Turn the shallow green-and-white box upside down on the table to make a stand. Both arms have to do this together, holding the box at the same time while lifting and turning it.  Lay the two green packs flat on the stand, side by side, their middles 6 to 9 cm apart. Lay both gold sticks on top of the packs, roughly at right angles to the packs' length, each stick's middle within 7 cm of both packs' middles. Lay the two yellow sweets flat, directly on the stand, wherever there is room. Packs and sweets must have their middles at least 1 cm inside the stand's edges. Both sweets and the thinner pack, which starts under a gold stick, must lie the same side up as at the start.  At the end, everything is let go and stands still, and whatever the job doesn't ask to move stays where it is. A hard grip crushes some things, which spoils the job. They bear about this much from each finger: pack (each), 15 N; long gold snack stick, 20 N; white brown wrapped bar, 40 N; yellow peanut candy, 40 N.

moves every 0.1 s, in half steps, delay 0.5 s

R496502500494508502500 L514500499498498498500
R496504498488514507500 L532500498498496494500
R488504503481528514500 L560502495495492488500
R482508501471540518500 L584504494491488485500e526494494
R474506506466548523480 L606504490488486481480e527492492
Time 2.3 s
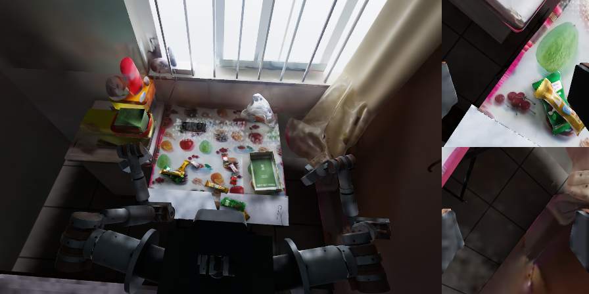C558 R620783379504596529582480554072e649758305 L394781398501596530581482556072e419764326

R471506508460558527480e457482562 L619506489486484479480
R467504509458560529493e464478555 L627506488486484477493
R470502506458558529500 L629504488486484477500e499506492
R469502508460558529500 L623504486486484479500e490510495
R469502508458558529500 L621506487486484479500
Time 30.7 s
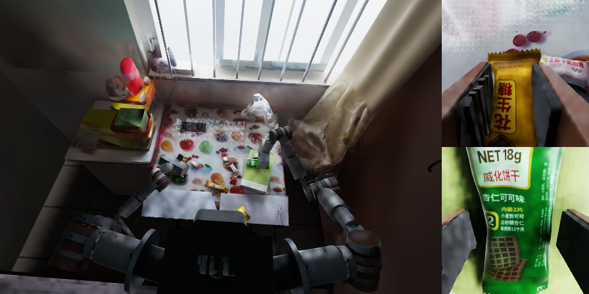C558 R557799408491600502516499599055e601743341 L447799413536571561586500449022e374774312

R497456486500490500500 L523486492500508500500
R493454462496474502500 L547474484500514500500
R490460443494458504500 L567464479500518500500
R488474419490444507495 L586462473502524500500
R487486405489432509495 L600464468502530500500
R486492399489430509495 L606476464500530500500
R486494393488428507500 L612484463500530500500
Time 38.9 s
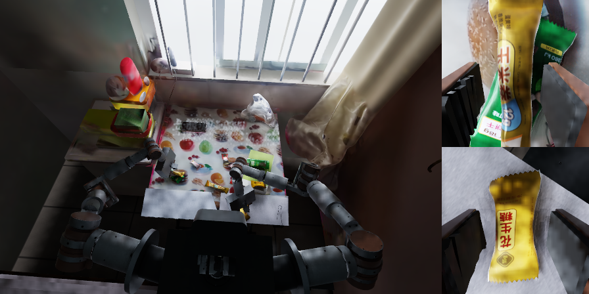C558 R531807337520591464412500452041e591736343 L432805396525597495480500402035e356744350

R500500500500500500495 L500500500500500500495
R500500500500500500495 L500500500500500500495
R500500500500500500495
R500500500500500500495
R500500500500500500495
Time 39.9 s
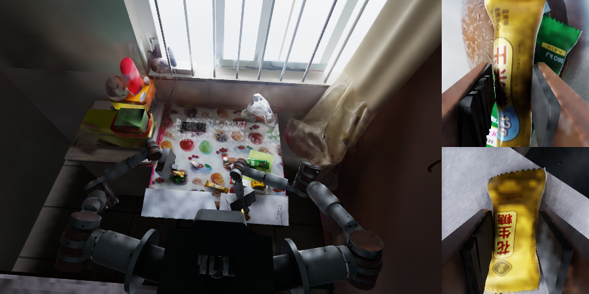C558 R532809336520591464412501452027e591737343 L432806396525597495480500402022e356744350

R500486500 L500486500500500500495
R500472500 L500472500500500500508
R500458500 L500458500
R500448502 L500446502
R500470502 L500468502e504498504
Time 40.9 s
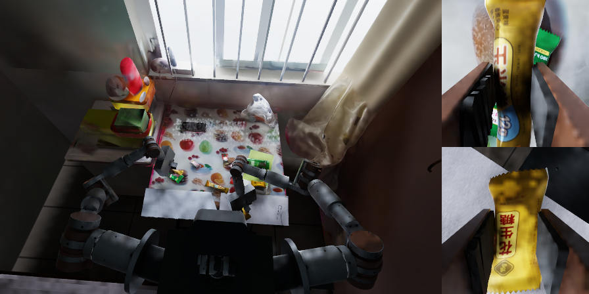C558 R532800336520591463412500452025e592734344 L432797396525597495480500402021e356742352

R508480521500518500500 L519490483
R517466545500536500500 L535480465500510500500
R523456564500550500500 L550472452500514500500
R531454586500564500500 L567470437500518500500
R535458596500574500500 L577472428500520500500
R540472601500578500500 L582484423500522498500
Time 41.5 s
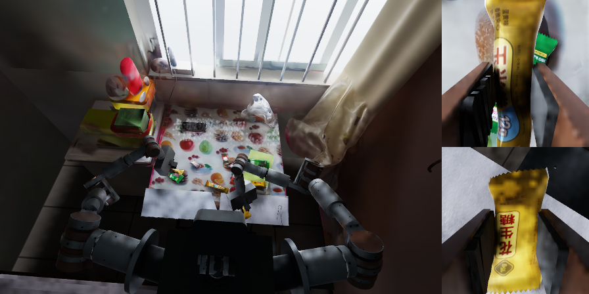C558 R532799337518591463410500456025e594733345 L433796395524597494479499402021e358742352

R538486601500578500500 L582496421500522498500
R538494601500580500500e553510488 L580514422500522500500e573536486
R540498601500580500500e547514486 L578528424500522500500e576544476
R540502601500580500500 L571544430500518500500
R542500603500578500500 L561556439500516500500
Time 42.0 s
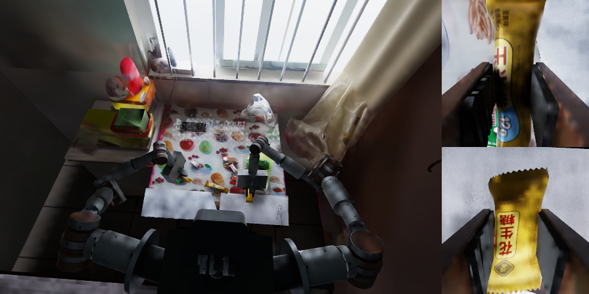C558 R539788357495591458401500511025e608730348 L449790379523597490465499406021e367745354

R542500599500576500500 L541556457498512500500
R540502597500578500500 L526554472498508500500e532544451
R540506599500578500500 L513542485e524544450
R540508597498576500500 L507530489
R537516587500568500500 L502518498
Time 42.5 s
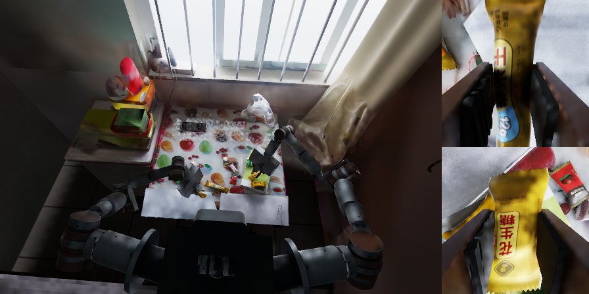C558 R549786385468591474436500577025e621730346 L469797361521597487448500414021e384753350

R532524574500558500500e491518493 L500508498
R520534551500540500500e485522491 Le510516477
R510542531500524502500 Le512518475
R505540514500512500500
R500536500
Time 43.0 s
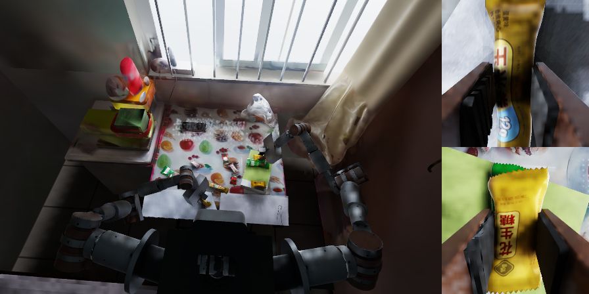C558 R559787412458591503505499600025e627731344 L474808355520597485444499417021e390760342

R498522498
R500512498 Le507510483
R500506500 Le507510485
hold
hold
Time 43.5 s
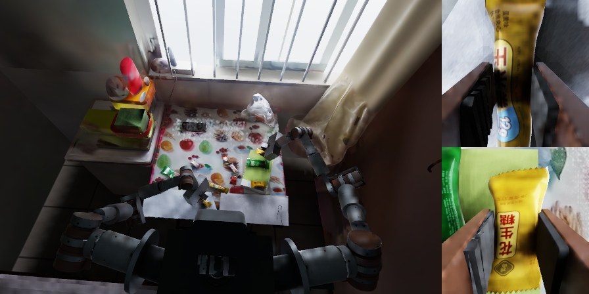C558 R563796423460591515532499595025e625735342 L475809355521597485444499417021e392763339

hold
hold
R500500500500500500514 L500500500500500500514
R500500500500500500511 L500502500500500500511
hold
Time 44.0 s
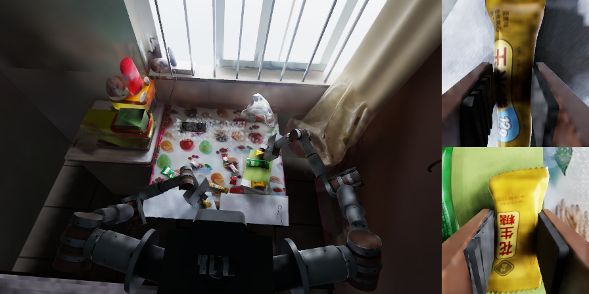C558 R563799423460591515533499594025e625736342 L475809355521597485444499417021e393763338

hold
hold
hold
hold
R500490500 L500490500
R500482500 L498480500
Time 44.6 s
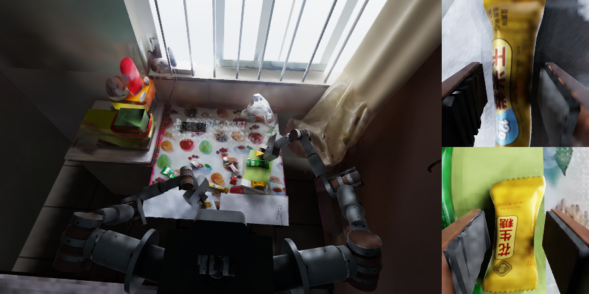C558 R563799423460591515533499595036e625736342 L475809355520597485444499417032e393764338

R511470489 L491464509
R522460478 L483450517500498496500
R543460461500500500508 L465440535497498492500
R558468445500500500509 L448438548495500492500
R573476430 L433448563493498490531e451480520
R584484419 L421458572493496488531e441480515
R588488415 L414474577493496487512
R588486415 L410484579491496487500
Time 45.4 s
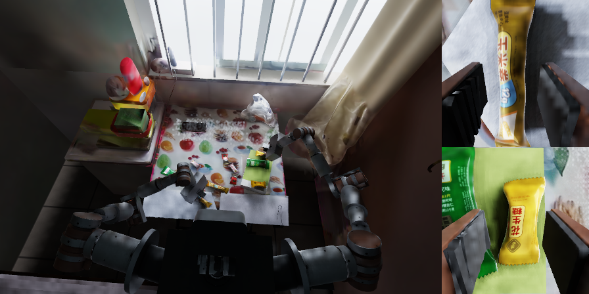C558 R566792419460591514532499595039e631735340 L471801357522596484444499417032e391762340

R588486415e592484421 L410494579491496489500
R590488417e590474417 L412500579491496489500
R578490424 L410508579491496487500
R569492434 L410514577491496489500
R548494452 L421516568493496490500
